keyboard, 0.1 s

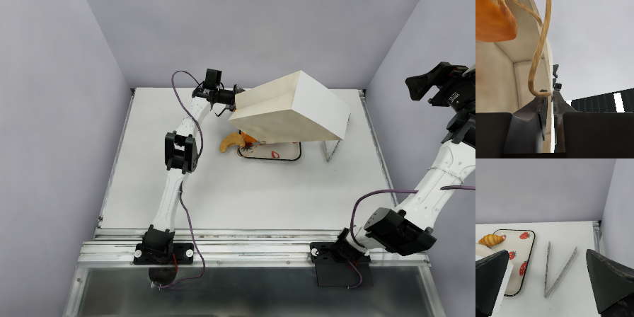R 495 481 514, -10 13 99, 99 14 9, 87. L 78 754 695, 98 16 -6, 13 -43 89, 3. Camera 963, 1 87 50, 100 -1 0

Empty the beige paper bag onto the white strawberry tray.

L> x3
